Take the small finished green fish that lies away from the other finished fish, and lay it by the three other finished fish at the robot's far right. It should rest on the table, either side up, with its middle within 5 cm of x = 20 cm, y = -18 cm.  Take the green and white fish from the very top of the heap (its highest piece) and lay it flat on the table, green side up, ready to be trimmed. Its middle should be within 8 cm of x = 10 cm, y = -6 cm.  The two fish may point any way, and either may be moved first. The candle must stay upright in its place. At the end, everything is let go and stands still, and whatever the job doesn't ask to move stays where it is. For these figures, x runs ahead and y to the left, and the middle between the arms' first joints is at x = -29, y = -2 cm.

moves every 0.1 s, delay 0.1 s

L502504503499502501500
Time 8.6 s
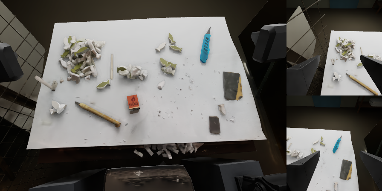C570 R570569313490563577599500513087 L418573299492567574599498512086

L509514509496508502500
L517528518492516504500
L526541524490524506500
L534552525489530507500
L539561523488534506500
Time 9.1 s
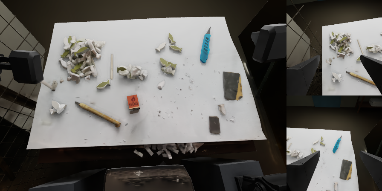C570 R570569313490563577599500513087 L426586306505575566599504487086

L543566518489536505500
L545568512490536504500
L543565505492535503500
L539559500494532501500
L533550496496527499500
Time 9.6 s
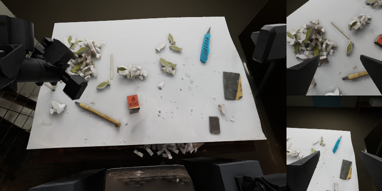C570 R570569313490563577599500513087 L447618311533586539573503432086

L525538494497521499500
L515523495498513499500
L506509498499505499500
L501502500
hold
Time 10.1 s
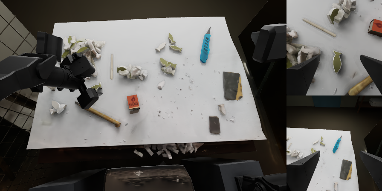C570 R570569313490563577599500513087 L456632309544586526554498416086

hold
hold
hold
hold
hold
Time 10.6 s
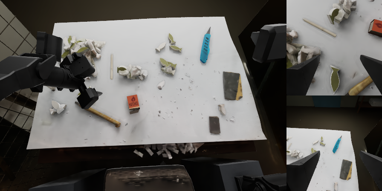C570 R570569313490563577599500513087 L456632309544586526554498416086

L495501498499500502460
L489502496498499504460
L486502495498498504468
L487502496498499503490
L489501496498499503508
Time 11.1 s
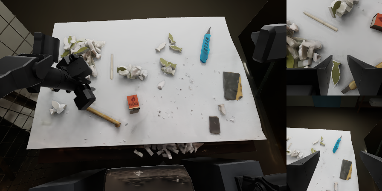C570 R570569313490563577599500513087 L452633307540589524555498417036

L491501497498499503500
L493503498
L495505498499500502500
L495506498499499502500
L495505499499499502500
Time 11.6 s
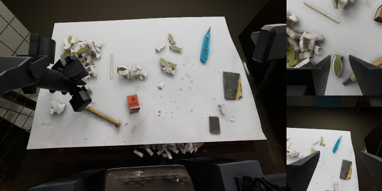C570 R570569313490563577599500513087 L448634306536591522557498418038

L495505499499499502500
L496504499
L497504498499500501500
L497504499499500501500
L497503499499499502500
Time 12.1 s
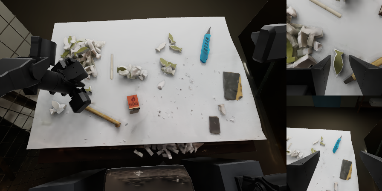C570 R570569313490563577599500513087 L446637305533592521557498418038

L497503499
L497503499
L497504499499500501500
L497503499
L497503499499499501500
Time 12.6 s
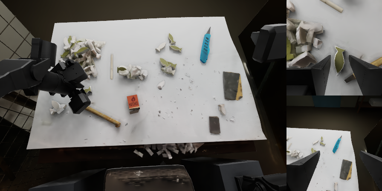C570 R570569313490563577599500513087 L444638305531593520558498419038

L497503499
L497504499499500502500
L497503499
hold
hold
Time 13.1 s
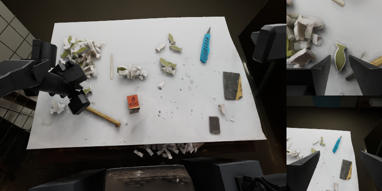C570 R570569313490563577599500513087 L443640304529594519558498419038

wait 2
L500499500500500500495
L500500500500500500495
L500500500500500500495
L500500500500500500495
L500500500500500500495
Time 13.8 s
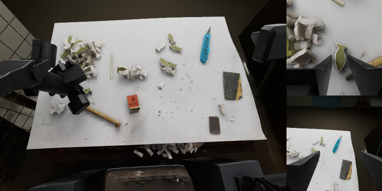C570 R570569313490563577599500513087 L443640304529594519558498419028

L500500500500500500495
L500500500500500500495
L500500500500500500495
L500500500500500500495
L500500500500500500495
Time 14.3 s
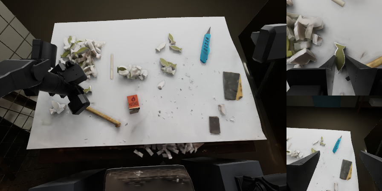C570 R570569313490563577599500513087 L443640304529594519558498419017

L500500500500500500495
L500500500500500500495
L500500500500500500495
L500490500500500500508
L500482500
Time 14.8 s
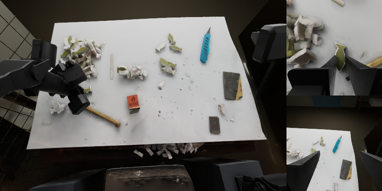C570 R570569313490563577599500513087 L443639304529594519558498419015

L509470504507499495500
L517463508513498490500
L527459512516498487500
L534458514516498487500
L539460516515498488500
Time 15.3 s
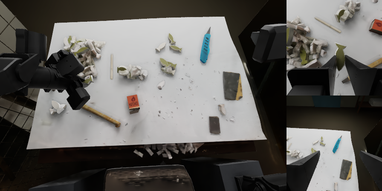C570 R570569313490563577599500513087 L451623308540585535560504420015

L541461516515498488500
L542462517516499488500
L541462517516499488500
L524477510509499492500
L507492503503499497500
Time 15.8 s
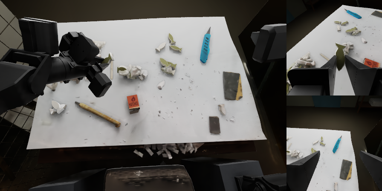C570 R570569313490563577599500513087 L471605317554563556564512424015

hold
hold
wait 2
L502500502
L508500507
L515500515499500500500
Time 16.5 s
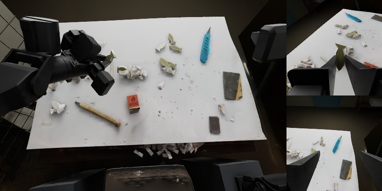C570 R570569313490563577599500513087 L472604318554562557565512425015

L523501522498500499500
L531503528497500499500
L538506531497499499500
L545511532497499499500
L550515531497499498500
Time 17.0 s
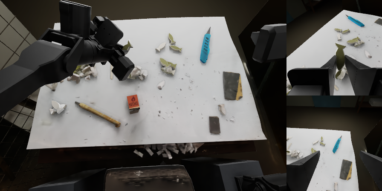C570 R570569313490563577599500513087 L487606330554564555565509425015

L554518529497500498500
L557522524497500498500
L558525520497499499500
L557528515497499499500
L553529509497499499500
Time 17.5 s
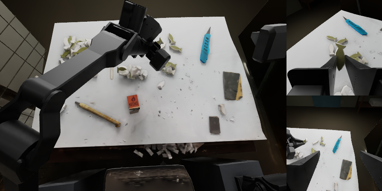C570 R570569313490563577599500513087 L515618342555565552566504425015

L548529504498499498500
L542526500498499498500
L534522499
L526517498
L515511498
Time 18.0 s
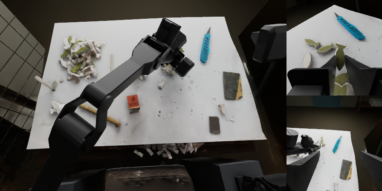C570 R570569313490563577599500513087 L536632342556566550567500426015

L505503500
hold
hold
hold
hold
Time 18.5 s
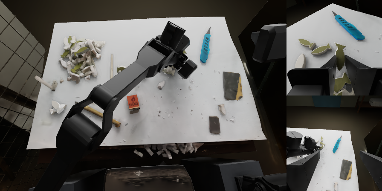C570 R570569313490563577599500513087 L538633342556566550567500426015

hold
L500503499
L501504500
L501505499
L501504500
L501504499
L500504500
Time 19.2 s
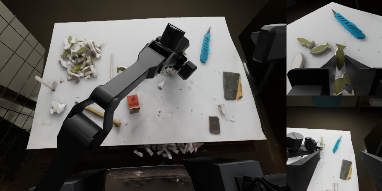C570 R570569313490563577599500513087 L538635342556566550567500426015

L501505499
L501505499
L500503500
L499502501
hold
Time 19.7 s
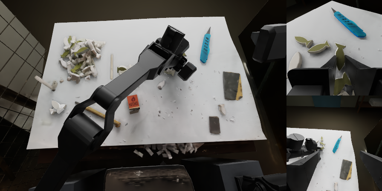C570 R570569313490563577599500513087 L539637342556566550567500426015

hold
hold
L500500500500500500521
L500499500499500500521
L500493500499500500511
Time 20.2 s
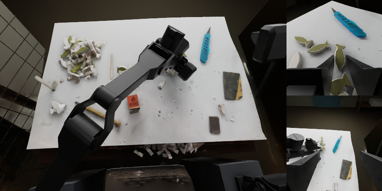C570 R570569313490563577599500513087 L539637342556566550567500426031

L499488500
L495480500505505504500
L490476500510510508500
L483474500512513510500
L477474500512513510500
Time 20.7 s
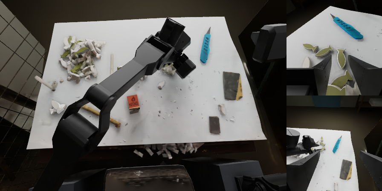C570 R570569313490563577599500513087 L536629342555566550560510421034

L484484501507507506500
L495495500502502502500
hold
hold
hold
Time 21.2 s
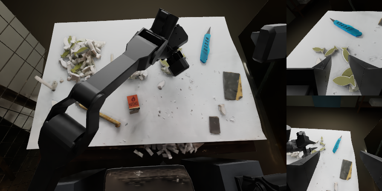C570 R570569313490563577599500513087 L531624342556566550552520417034

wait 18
L492500504500500502500
L470502512499500505500
L440504521497500509500
L413506525495499512500
L393504522494499514500
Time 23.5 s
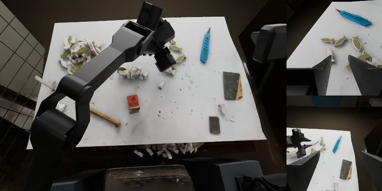C570 R570569313490563577599500513087 L515625348550572548550521416034

L383503513492500513500
L380501502490501511500
L384497491489501508500
L397495482490501506500
L415494478492502503500
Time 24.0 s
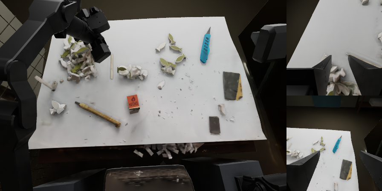C570 R570569313490563577599500513087 L457625350535587534546516413034

L438494480494502501500
L464495487496501500500
L487498494
L499499499
hold
